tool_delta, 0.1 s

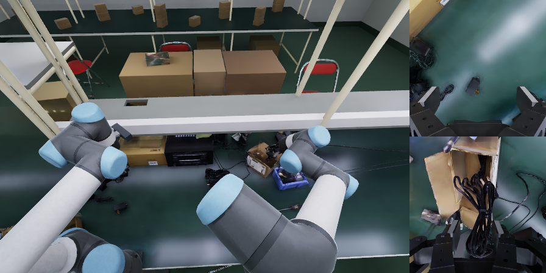R 332 733 554, -25 86 44, -69 16 -71, 36. L -355 650 418, 0 100 1, 78 1 -63, 85. Camera 967, 0 75 66, 100 0 0

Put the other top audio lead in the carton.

R502495511498500501464 L500500500
